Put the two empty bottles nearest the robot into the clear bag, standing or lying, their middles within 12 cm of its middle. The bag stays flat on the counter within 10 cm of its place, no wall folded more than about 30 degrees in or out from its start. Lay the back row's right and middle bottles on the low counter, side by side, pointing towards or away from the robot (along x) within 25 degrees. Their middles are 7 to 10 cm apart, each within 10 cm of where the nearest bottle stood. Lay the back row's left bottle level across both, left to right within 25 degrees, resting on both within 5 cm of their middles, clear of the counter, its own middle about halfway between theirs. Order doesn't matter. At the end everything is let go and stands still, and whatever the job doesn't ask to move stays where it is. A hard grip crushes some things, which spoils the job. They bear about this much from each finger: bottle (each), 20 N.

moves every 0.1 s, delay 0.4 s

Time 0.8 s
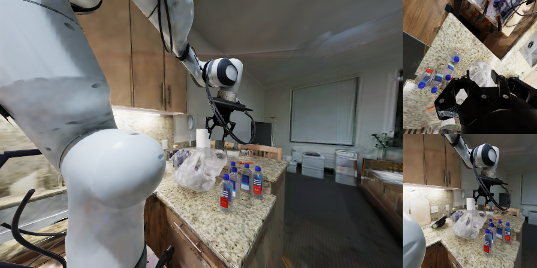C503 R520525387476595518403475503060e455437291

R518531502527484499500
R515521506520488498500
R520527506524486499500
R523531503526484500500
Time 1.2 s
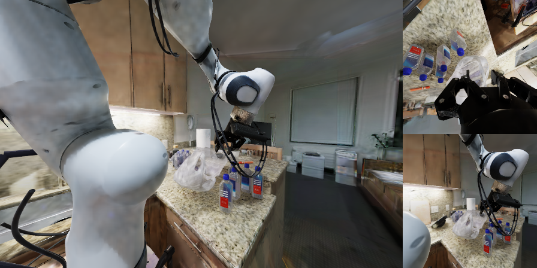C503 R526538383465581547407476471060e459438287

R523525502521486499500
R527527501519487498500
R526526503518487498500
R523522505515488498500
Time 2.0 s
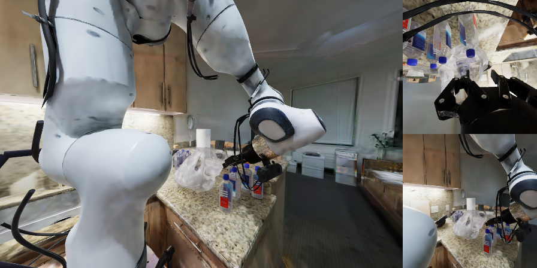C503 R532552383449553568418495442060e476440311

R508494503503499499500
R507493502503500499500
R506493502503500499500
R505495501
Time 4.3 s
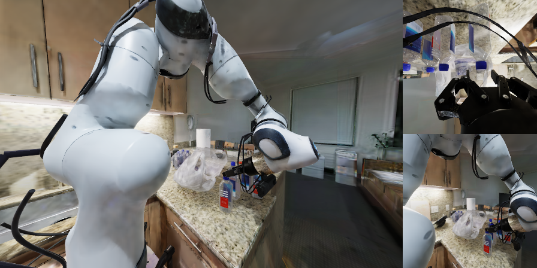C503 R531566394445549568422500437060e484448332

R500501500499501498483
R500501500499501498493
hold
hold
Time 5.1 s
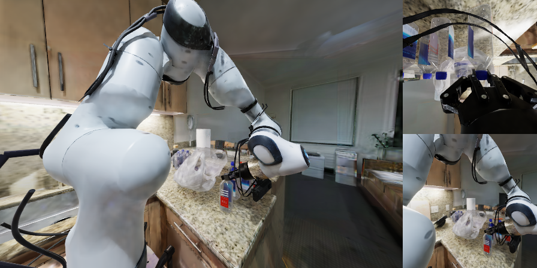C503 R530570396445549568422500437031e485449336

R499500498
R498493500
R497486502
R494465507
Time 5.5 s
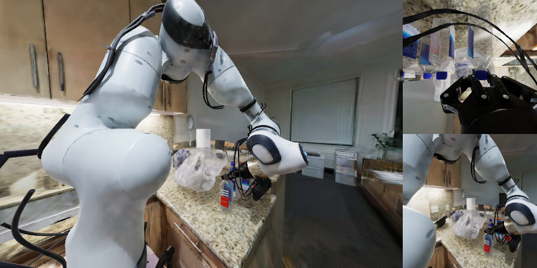C503 R530570396446550568422500437031e484449335

R490444511
R489428516
R488419519501497502500
R484421528501496502500
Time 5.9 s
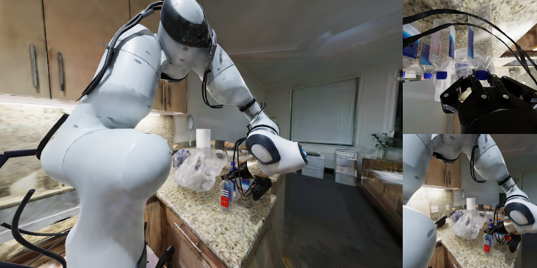C503 R530569396447551568421501438031e483447332

R480427536500495502500
R477442548499494501500
R474455558498494500500
R478476568497494500500
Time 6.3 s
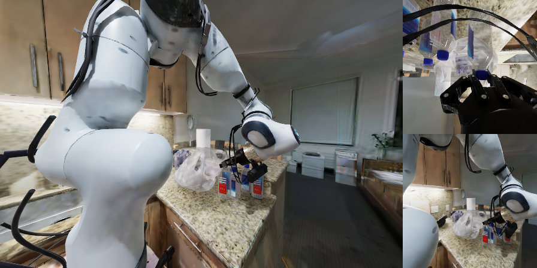C503 R527550403446550568422501437031e477442322

R483491576497494501500
R490501572497496501500
R497510567497496501500
R502512551497497501500
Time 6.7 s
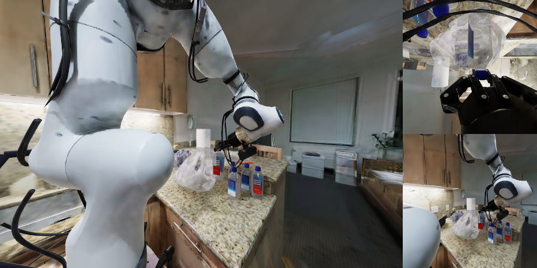C503 R520535419444549566425502434031e473440317

R504510539497497501500
R505505524497498501500
R505500515498498502500
R503497510499498502500
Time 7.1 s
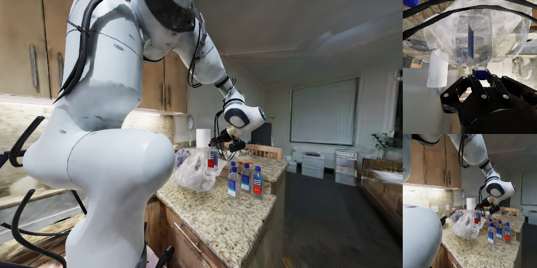C503 R515535437442550565427502432031e473442326

R502496508499498503500
R501497507499498503500
R501497506499498503500
R501498505499498503500
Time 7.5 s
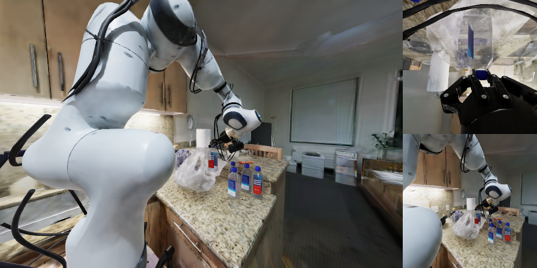C503 R516537441442551563427502432031e473444332

R501500503
R501501502
hold
hold
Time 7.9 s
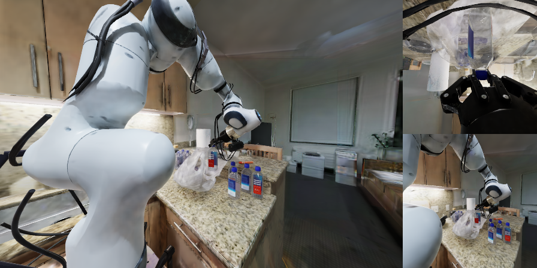C503 R516536443441551563427501431031e474445333

R499498499
R499498499
R499498499
R499498499
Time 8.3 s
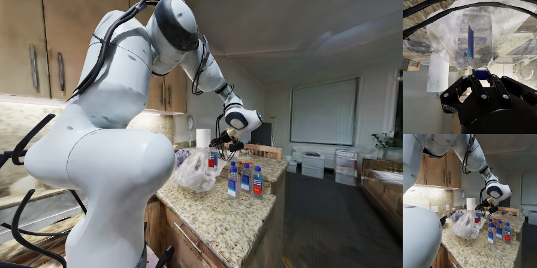C503 R517537443440551562428499430031e475446335

R499498499
R499498499
R499498499
R499498499
R499498499
R499498499
R499498499
R498499499
R498500498
R499501498
R499501498
R499502498
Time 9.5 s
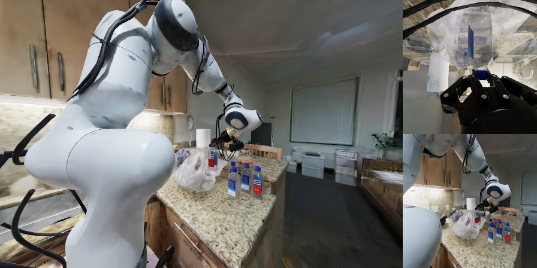C503 R517536443440550562428500430031e475446335

hold
hold
hold
hold
hold
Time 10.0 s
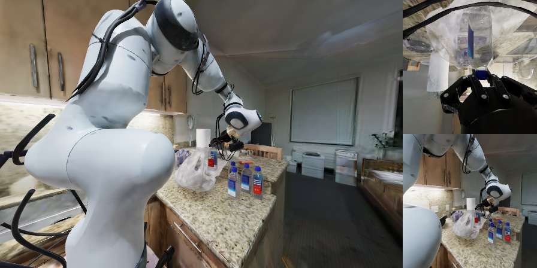C503 R516536443440550562428499431031e474446335

hold
R497506506
R493512512
R485525524
R479537534
R476550539
R475558540
R474558540
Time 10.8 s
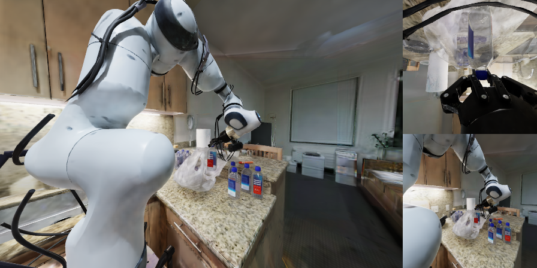C503 R514537445439550562428499431031e474446336

R475554541
R474545542501499497500
R473538543501499497500
R474534541501499497500
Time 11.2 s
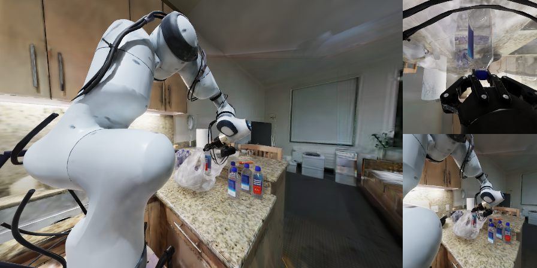C503 R504549454439549562428498431031e473449343

R475532540501499497500
R484530532
R492529525
R500523517501500497529
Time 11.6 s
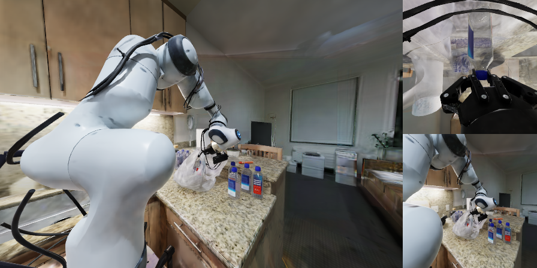C503 R494560464439549562428498431031e472454351

R505518513501500498529
R506513510501500498527
R505510509501500498518
R505510509501499498508
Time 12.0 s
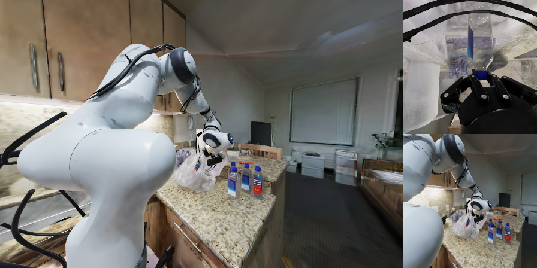C503 R488565470439550562428498431033e470458355

R505510508
R510508502
R515503496
R528493481
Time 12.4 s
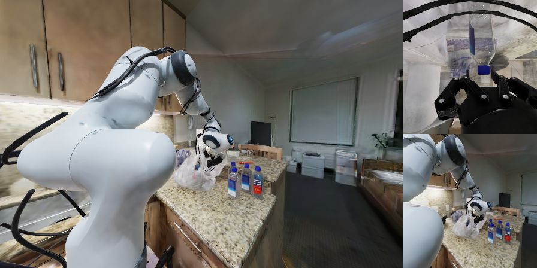C503 R488566471440549562427498431061e470459357

R538482468
R544471453
R545463442
R539452431
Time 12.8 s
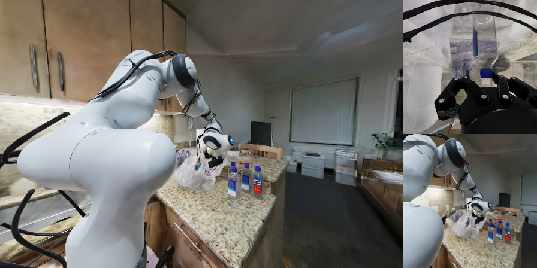C503 R492568471441551563427500432060e472460357

R532446423
R533443424500499502500
R535443427
R542450432499501503500
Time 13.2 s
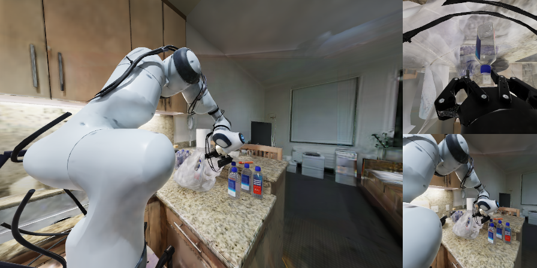C503 R509562460442551563427501432060e476457352

R548459435499503503500
R551484437498505504500
R553506439498507504500
R548527445498508503500
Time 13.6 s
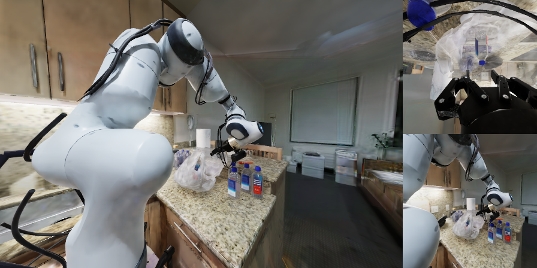C503 R525547441443551565426503433060e479450341

R543543451498508503500
R529545459498508503500
R518542467499509503500
R503528476500508502500
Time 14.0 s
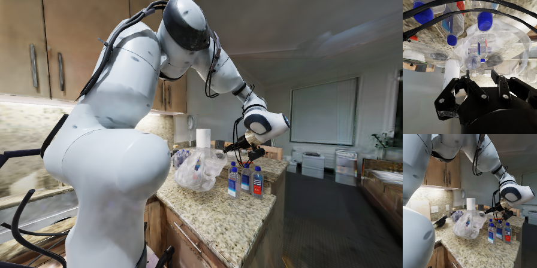C503 R545544424450550570420503441060e484449336

R493517482501508502500
R490505489501506501500
R490498493501504501500
R491493496
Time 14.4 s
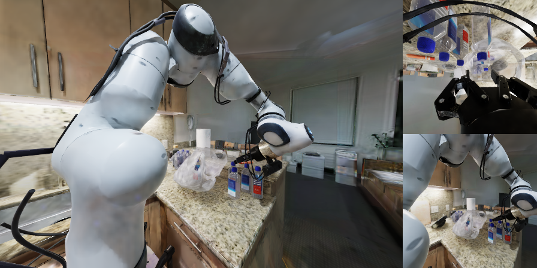C503 R554558412456551573414500448060e490452337

R491491497
R491491497
R491492497
R492493497
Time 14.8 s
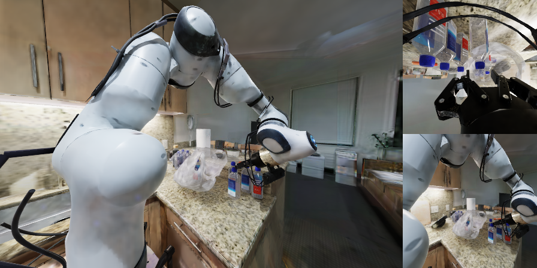C503 R554562410458551575412499452060e490453337

R494494498
R497497498
hold
hold
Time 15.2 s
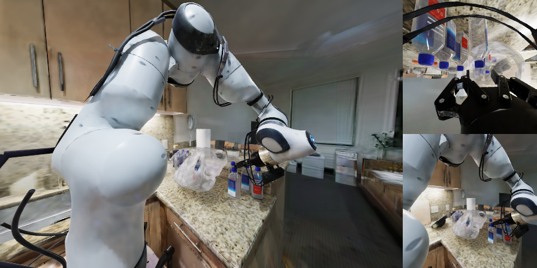C503 R553560410459551576412500452060e489452336

R501502500
R501502501
R501502501
R499508507
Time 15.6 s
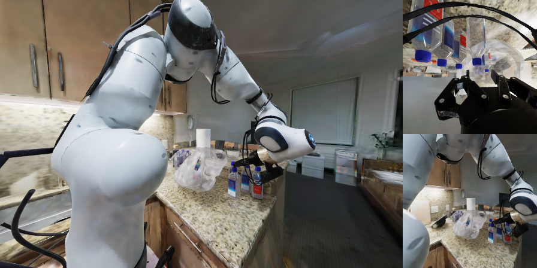C503 R552559409459550577412500453060e488450335

R497514513
R493524524
R489534532
R490535530
R493532526
R499522516500499499471
R505512510500499499471
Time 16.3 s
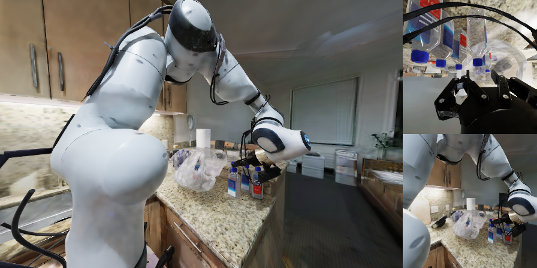C503 R549562414460550577411500454060e488451337

R507506506501499499473
R508503504501500499483
R507503504501500500493
R506504503
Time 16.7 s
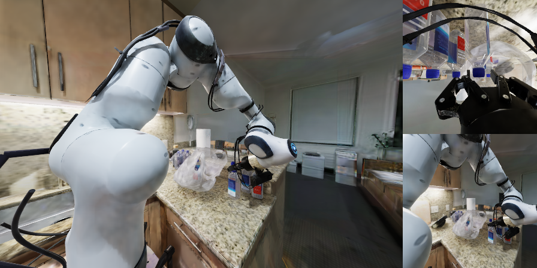C503 R546569420459551576412499453048e488454341

R506504503
R504504502
R502504501
R500504500
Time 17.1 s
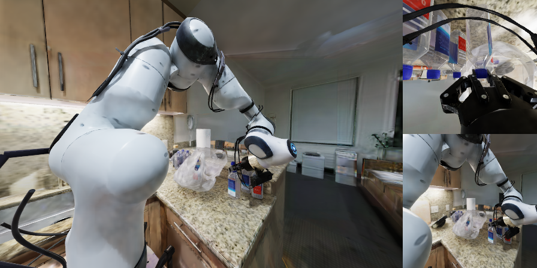C503 R547569420460551576412500453031e489455342

R499504499
R498503499
R495497499
R493490499
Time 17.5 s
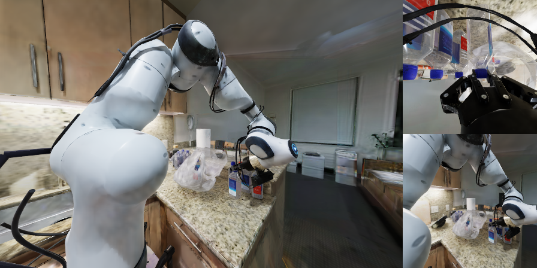C503 R548569421460550577411500453031e490455342

R486470500
R480451502
R468430509499495500500
R458414513499493500500
R450411519498490500500
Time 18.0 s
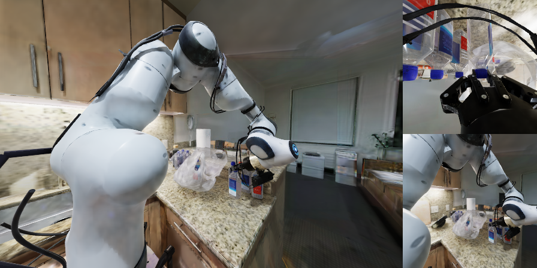C503 R548569421459550577412500453031e489454342

R445416523498488500500
R444436526498488500500
R446456527498489500500
R452479526497490500500
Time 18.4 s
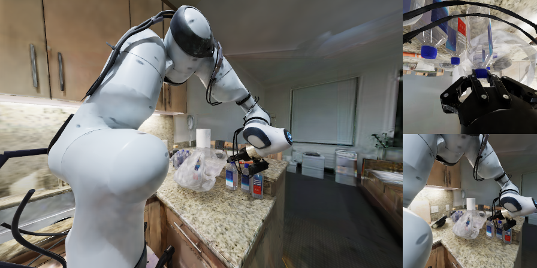C503 R541551427453549574416501446031e484449336

R457496525496491500500
R469502519496494500500
R480504514496496499500
R491501507496498499500
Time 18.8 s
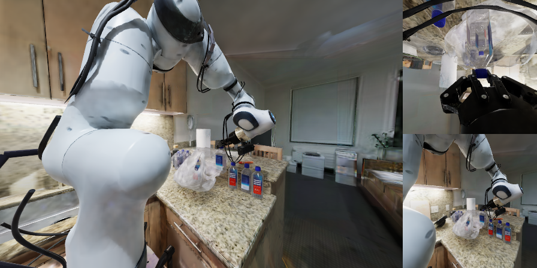C503 R525535438444548568423502436031e478445331

R497498502497500499500
R500495500
R500494498
R500494498
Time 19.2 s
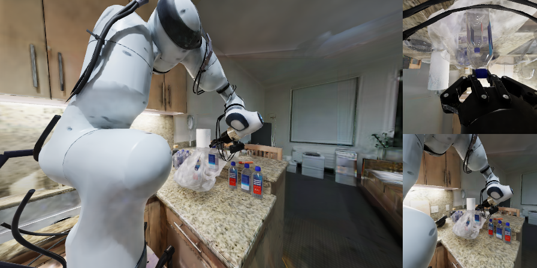C503 R516537443440549563428501431031e477445333

R499494498
R499494498
R498494497
R497495497
R498496497
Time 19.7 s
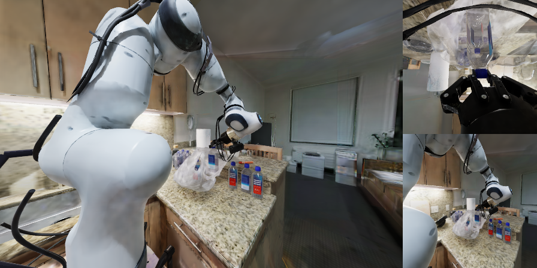C503 R517538444440549563428501431031e477446334

R498498497
R498500497
R498501497
R498502498
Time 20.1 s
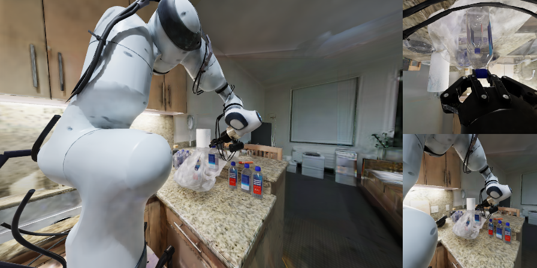C503 R517536444441551562428500431031e476445333

R498501499
hold
hold
hold
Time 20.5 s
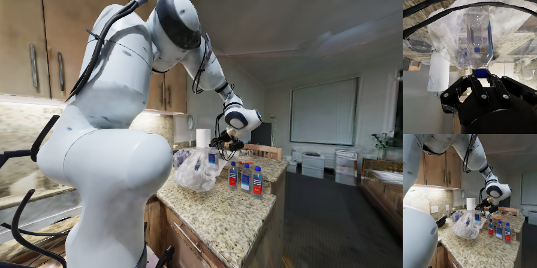C503 R517536443441551562427500431031e476445333

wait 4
R497505504
R494509509
R486520518
R479529527
R474537529
R472543527
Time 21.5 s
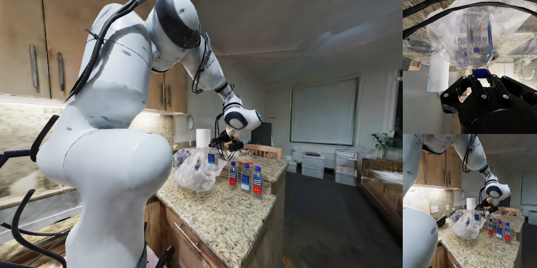C503 R516537443441551562427500431031e476445333

R475546521
R477546516
R484544511
R488543508
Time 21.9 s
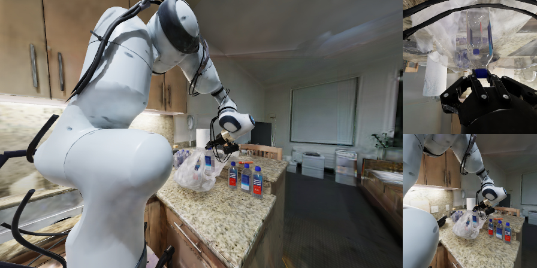C503 R508544449441551562428500431031e475446336

R494540507
R497538506
R500532507
R501527507
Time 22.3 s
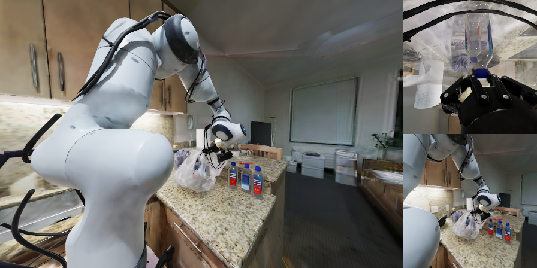C503 R500556451440552561428499430031e474449342

R502518508502501501529
R504511508502501501529
R504506508502501501527
R505504509502501501517
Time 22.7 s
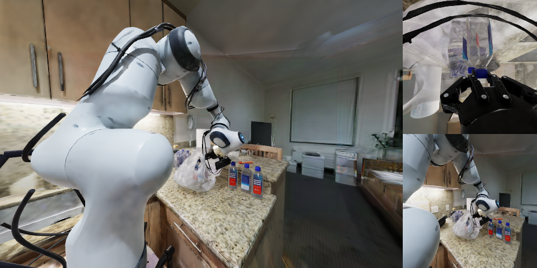C503 R498566451440552561428499430031e475451346

R505504509502501501508
R505504509
R511503502
R516501495
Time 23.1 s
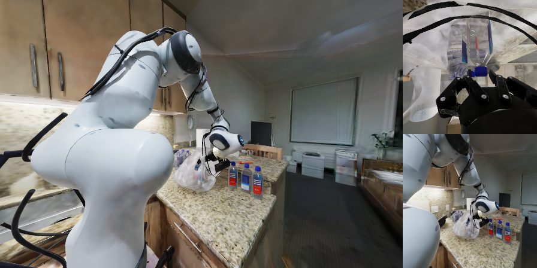C503 R498567450440552561428499430060e475453347

R532494480
R544486467
R561481455
R572478449501499501500
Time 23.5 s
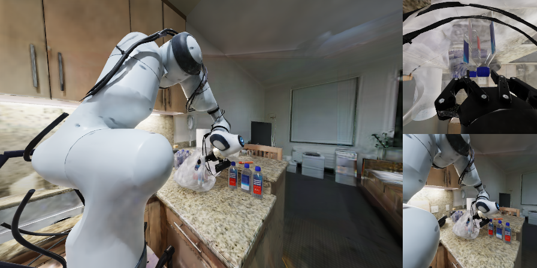C503 R500568451441552562427500431060e477453347

R577480446503504502500
R577483445504509502500
R574490444506516503500
R571495444508522504500
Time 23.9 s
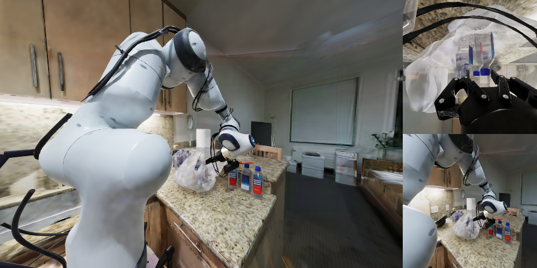C503 R517565442442551564426501433060e482453344

R568499447512530505500
R566501449515536506500
R564504457516539506500
R563505464516541506500
